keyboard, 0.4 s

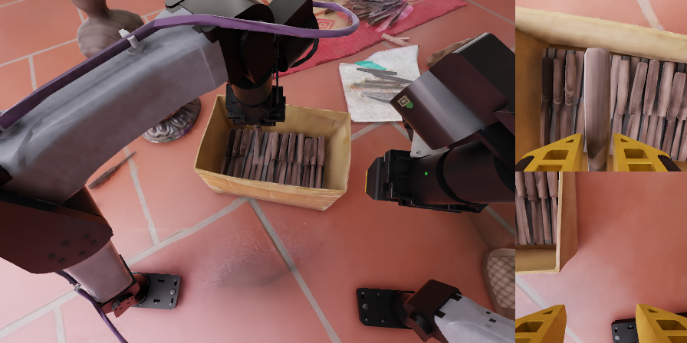R 204 319 122, 6 96 29, 99 -1 -16, 42. L -12 350 289, 3 93 36, 100 -1 -6, 17. Camera 559, -4 90 43, 100 4 0

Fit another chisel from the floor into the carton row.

L> d8 f45 w1 e1 x17
